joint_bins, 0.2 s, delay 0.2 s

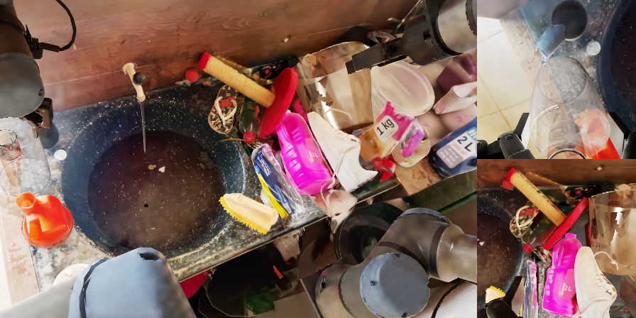R joints -72 -54 -113 -78 81 16, 371 -361 575, 45 -2 -89, -1 -100 2, 88. L joints -86 -102 -98 -70 101 27, 561 261 357, -1 18 -98, -40 -90 -16, 74. Camera 105 131 982, 35 -37 -86, -42 -88 21

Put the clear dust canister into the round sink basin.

128 128 128 128 128 128 255 127 129 132 122 128 127 100
